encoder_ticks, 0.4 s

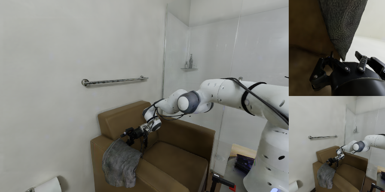R joints -18 89 9 -50 76 98 -56, 727 83 -68, 20 97 -15, -12 17 98, 88. Camera 123 541 424, 64 -74 -21, -75 -66 2
1846,3060,2147,1477,2908,3161,1415,88

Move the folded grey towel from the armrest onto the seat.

1846,3061,2151,1472,2924,3174,1399,88
